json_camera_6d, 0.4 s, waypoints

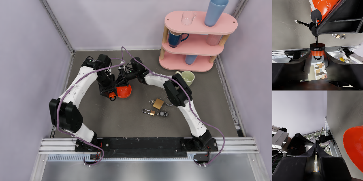R -133 -34 935, -95 32 2, 23 63 74, 4. L -133 22 878, 24 43 87, 95 -28 -13, 42. Camera 949, -4 -49 -87
{"right": {"position": [-0.133, -0.034, 0.935], "rotation": [-0.228, -0.703, 0.674, 0.228, 0.634, 0.739], "gripper": 0.004}, "left": {"position": [-0.133, 0.022, 0.878], "rotation": [-0.192, -0.858, 0.476, 0.951, -0.283, -0.125], "gripper": 0.042}}

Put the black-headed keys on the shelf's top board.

{"right": {"position": [-0.134, -0.049, 0.955], "rotation": [-0.149, -0.667, 0.730, 0.248, 0.690, 0.680], "gripper": 0.000}, "left": {"position": [-0.132, 0.025, 0.877], "rotation": [-0.187, -0.853, 0.486, 0.950, -0.282, -0.130], "gripper": 0.000}}
